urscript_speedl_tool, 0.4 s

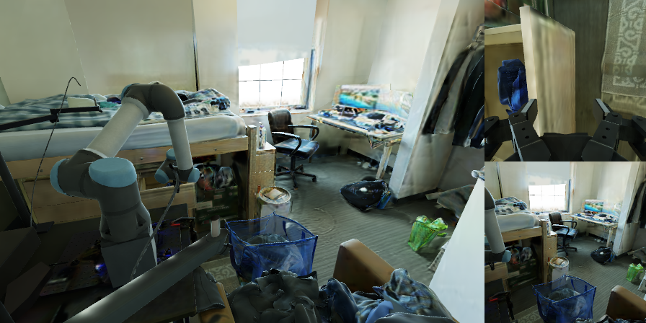R -415 702 1250, -14 92 38, 29 40 -87, 68. Camera 1434, 0 39 92, 100 0 0

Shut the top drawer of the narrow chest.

speedl(in_tool([0.015, 0.024, 0.053, 0.00, 0.00, -0.01]), a=5)
rq_move(51)
